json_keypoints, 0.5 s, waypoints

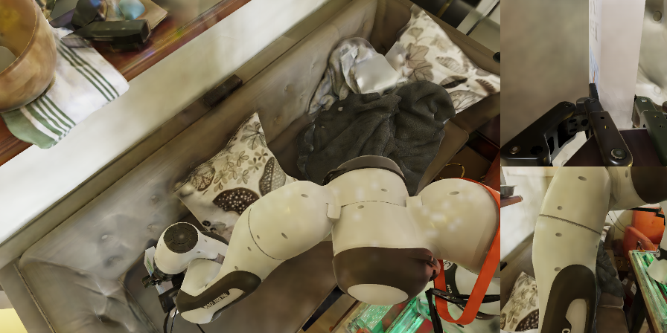R 508 556 203, 6 40 -91, 14 90 41, 27. Camera 322 371 1122, 29 -26 -92, -66 -75 0
{"arm": {"points": [501.0, 508.2, 312.5, 505.1, 535.1, 193.3, 511.5, 577.5, 212.4]}}

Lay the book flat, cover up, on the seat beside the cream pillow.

{"arm": {"points": [501.1, 507.9, 187.6, 508.4, 555.5, 77.2, 511.1, 573.0, 86.8]}}
